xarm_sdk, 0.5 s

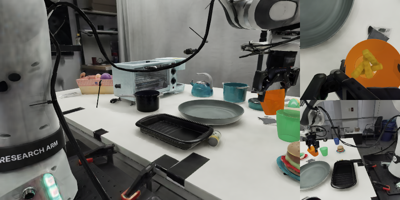R 656 -221 96, 10 12 -99, 85 -53 3, 77. Camera -60 -392 279, 66 70 -26, 72 -69 -4
arm.set_servo_cartesian([656.0, -220.9, 96.5, 178.4, -8.8, 58.4])
arm.set_gripper_position(747)

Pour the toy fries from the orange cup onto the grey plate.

arm.set_servo_cartesian([641.2, -226.1, 107.6, 180.2, -7.3, 56.7])
arm.set_gripper_position(363)
